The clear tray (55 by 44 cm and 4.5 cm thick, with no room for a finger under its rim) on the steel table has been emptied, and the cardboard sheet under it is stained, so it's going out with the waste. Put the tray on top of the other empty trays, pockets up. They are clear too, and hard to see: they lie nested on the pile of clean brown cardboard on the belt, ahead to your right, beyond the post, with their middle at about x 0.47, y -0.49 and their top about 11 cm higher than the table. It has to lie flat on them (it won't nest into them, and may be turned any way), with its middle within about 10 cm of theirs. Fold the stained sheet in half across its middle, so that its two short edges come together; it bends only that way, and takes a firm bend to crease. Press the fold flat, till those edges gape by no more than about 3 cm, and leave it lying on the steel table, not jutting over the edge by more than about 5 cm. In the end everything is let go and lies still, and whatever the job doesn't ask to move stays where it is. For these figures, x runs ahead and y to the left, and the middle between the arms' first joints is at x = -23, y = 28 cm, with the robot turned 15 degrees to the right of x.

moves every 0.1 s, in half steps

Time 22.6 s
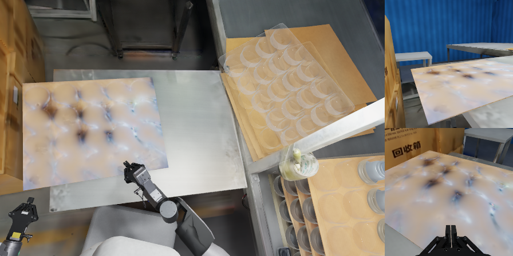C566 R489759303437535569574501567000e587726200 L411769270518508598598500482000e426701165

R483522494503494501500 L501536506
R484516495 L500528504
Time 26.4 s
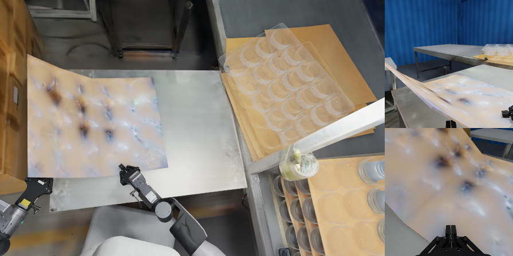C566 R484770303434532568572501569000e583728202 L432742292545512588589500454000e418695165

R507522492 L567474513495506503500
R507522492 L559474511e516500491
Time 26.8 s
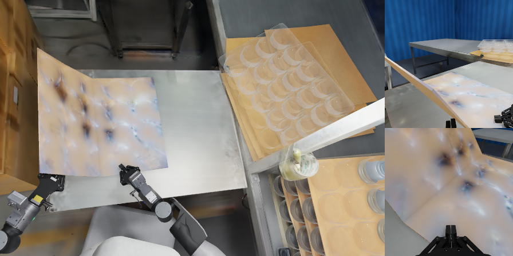C566 R484770303434532568572501569000e583728202 L443739295546517587588501453000e420695163

R507522492 L560480512
R507522492 L561488511496504500500
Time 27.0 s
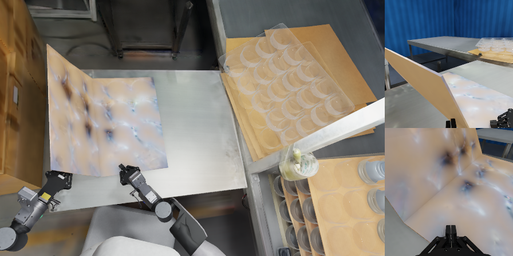C566 R484770303434532568572501569000e583728202 L448738296546520586588501453000e421695163

R505522493 L572500514492504502500
R505520493 L559494511
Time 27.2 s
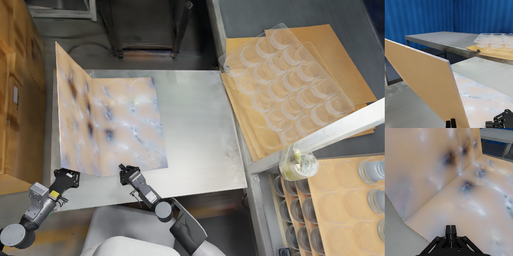C566 R484770303434532568572501569000e583728202 L454739297547523585588500452000e421697164

R505520493 L557496512496504500500
R505520493 L566508516491502505500
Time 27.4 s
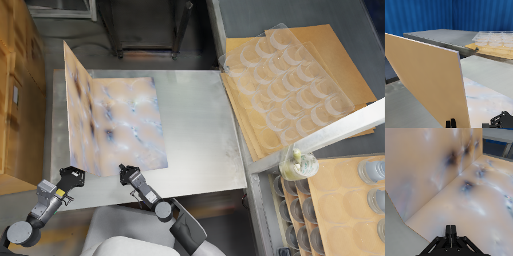C566 R484770303434532568572501569000e583728202 L459740298546526585588501452000e422699165

R505520493 L578510520491504505500
R505518493 L578514520492504502500
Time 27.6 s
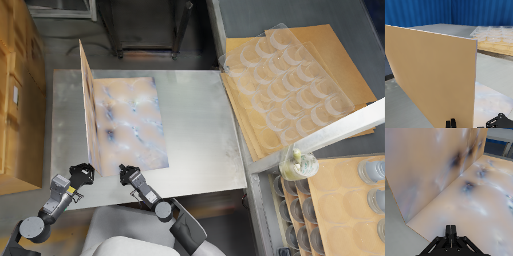C566 R485770303434532568572500569000e583728202 L466742300546530583587501451000e422702167

R505516493 L574520521490504503500
R505516493 L571526520490504503500
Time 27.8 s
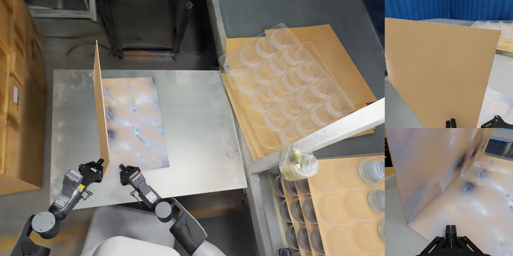C566 R485771303434532568572500569000e583728202 L472745302546534582587501450000e424707171

R503516494 L562536520490504503500
R503514494 L556546519489502504500
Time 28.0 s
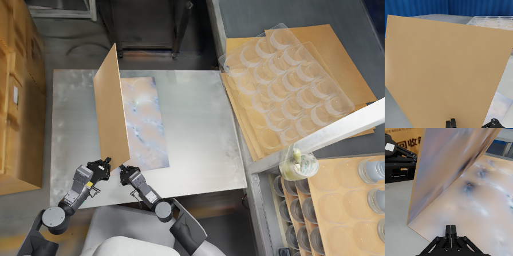C566 R485771303434532568572500569000e583728202 L478748305546538580586501450000e425711174

R503514494 L547554515487502505500
R503514494 L543556510487504505500
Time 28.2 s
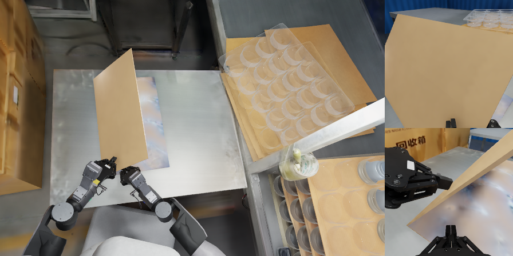C566 R485771303434532568572500569000e583728202 L482753306546542578586500449000e427715178

R511508487 L526550506490502506500
R518500483 L517542502491502505500
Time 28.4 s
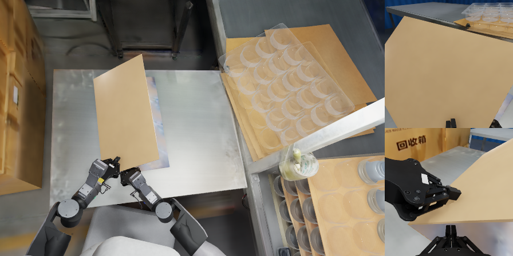C566 R485771302434533568572501569000e584728201 L484756307546544577585501448000e428717180

R539496471 L509532500492500502500
R557490463 L503526498495500503500
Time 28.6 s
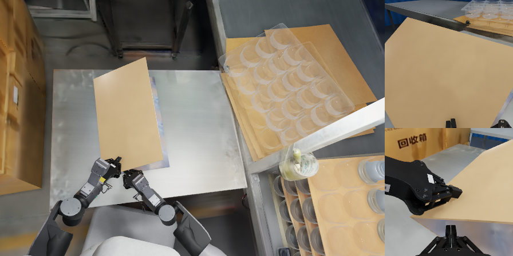C566 R489770298434534567572501570000e587726198 L485758308546546576585500448000e428718181

R551490469 L503520496
R552490471 L501524497495500503500
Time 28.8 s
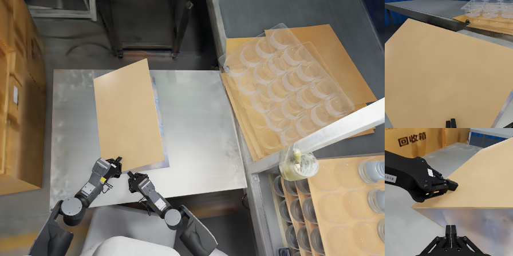C566 R494770295434535567572501570000e592723195 L486759308546546576585500448000e428718182

R558492468 L499528498495500503500
R559496467 L498528497495500503500e492502509
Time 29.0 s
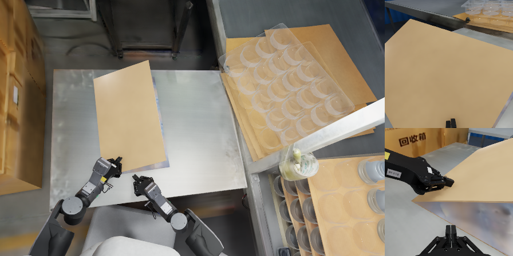C566 R500769292435534567572501570000e596720192 L486761308546547575585500448000e428718182

R538496478 L500522496e491502508
R530494483 L498532497493500504500
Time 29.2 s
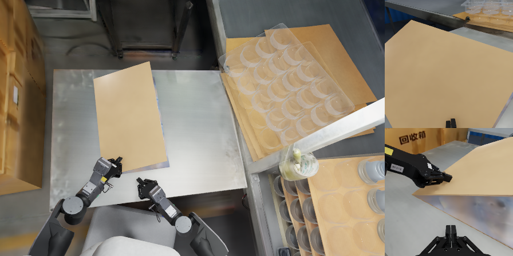C566 R503769289435535567572501570000e599718190 L486762308546547575585500448000e427719183

R529492486 L497540495491500505500
R529496486 L495540496491500505500
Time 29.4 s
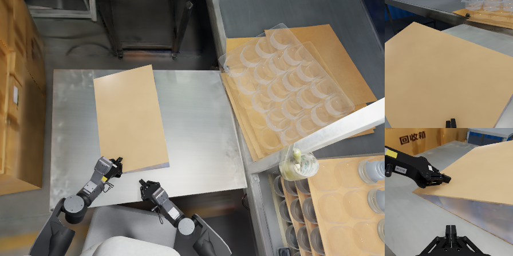C566 R506769288435535567572501570000e601716189 L486764308546549574585500448000e427719184

R517496493 L495538496493500504500
R506496499 L495536496493502504500
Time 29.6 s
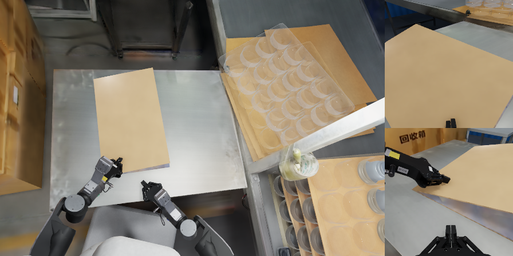C566 R507769287435535567572501570000e602715188 L486767308546550573585500447000e427720185

R501494502 L494532494493502504500
R502494503 L493530495493500504500
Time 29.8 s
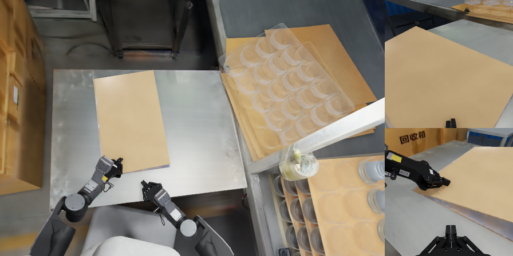C566 R507769287435535567572501569000e602715188 L486768309546551573584500446000e427720186

R501496502 L493530495493498504500
L494530494496500505500
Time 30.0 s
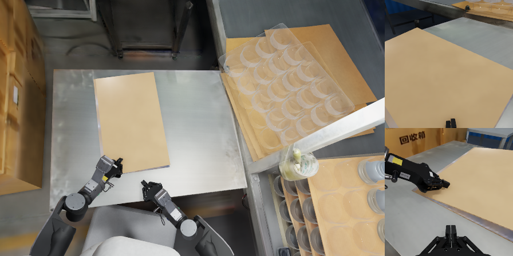C566 R507768287435534567572501569000e602715188 L486769309546552572584500446000e427721186

L494530494496500505500
L493526495495500503500
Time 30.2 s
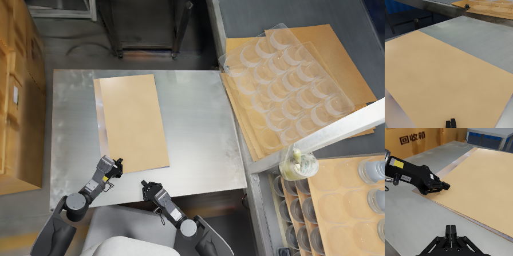C566 R507768287435534567572501569000e602715188 L486771309546552572584500446000e427721186

L493520495495498503500
L492518493495498503500
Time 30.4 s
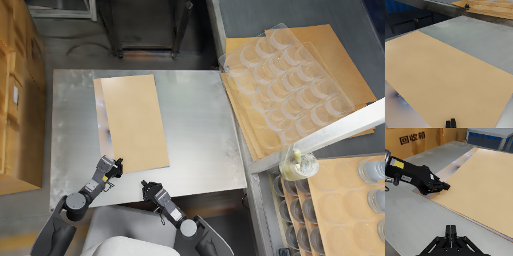C566 R507768287435534567572501569000e602715188 L486771309546552572584500446000e428721187

L492518493496498505500
L492518493496498505500
L492518493
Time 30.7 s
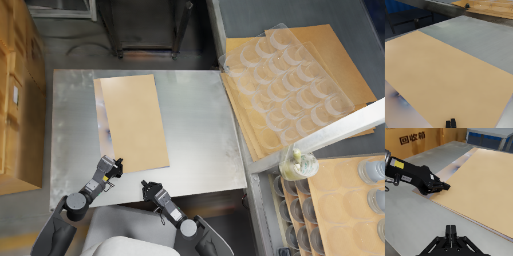C566 R507768287435534567572501569000e602715188 L486771309546552572584500446000e428721187

L492518493
L492518493
L492518493
R507492501502500499514 L492506493
R514486501502500499507 L492496493
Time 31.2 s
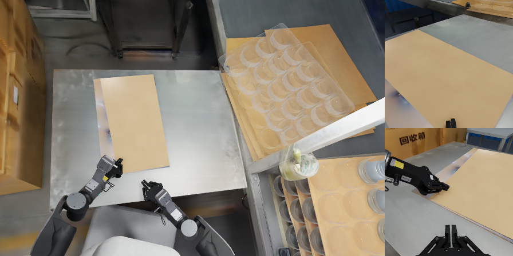C566 R508767287435534568572500569005e603714188 L486771308545554571585500447000e427721186

R529470502500500500512 L483472491497500502514
R539460503500500500506 L476448490500500500507
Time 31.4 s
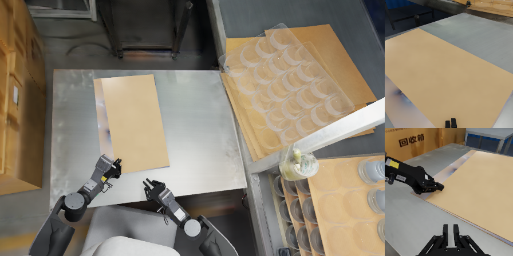C566 R511764288435534568572501569010e605712187 L484768308545555571585499447005e426720185

R549450505500500500518 L451434486501500502517
R550448504499500498514 L430436477500500500511
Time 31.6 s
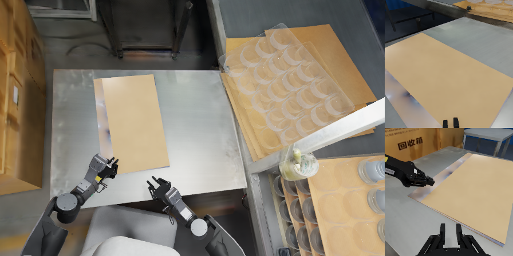C566 R516759288435534568572501569021e609708187 L479761306545554571585499447013e423717183

R540458502501500497519 L431450479501500502524
R528472500502498499512 L446468482501500502517
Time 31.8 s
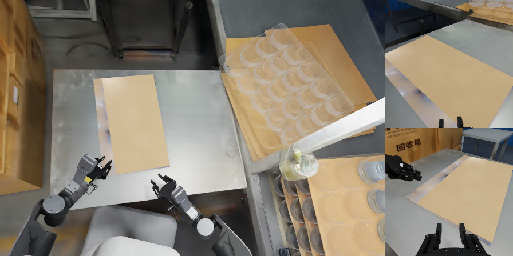C566 R520755289435534568572500569032e612704186 L473756304545554571585499447027e420713180

R520482498500498500507 L463478487501500502511
R516486500 L469484490
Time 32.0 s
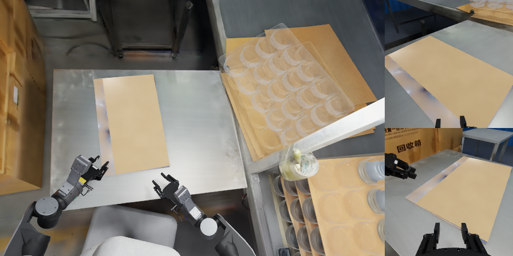C566 R522753289435534568572500569036e614702186 L469754303545554571585500447033e419711178

R512488500 L477486492
R509492500 L483488494
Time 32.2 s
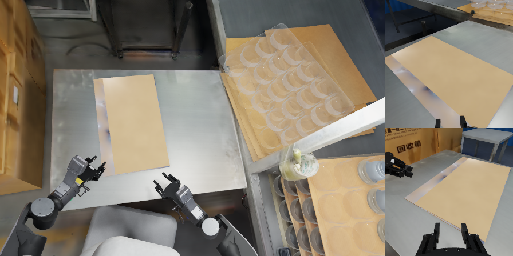C566 R523752289435534568572500569036e615700186 L467753303545554571585500447033e418710177

R507492501 L485490494498500501506
R506494499 L487492493500500500506
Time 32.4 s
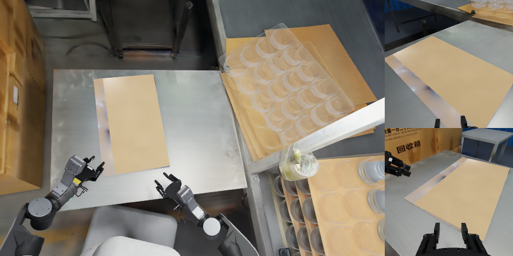C566 R524751289435534568572500569036e615699186 L466752302545554571585500447037e417709176

R506494499 L488492495
R504494500 L488494495
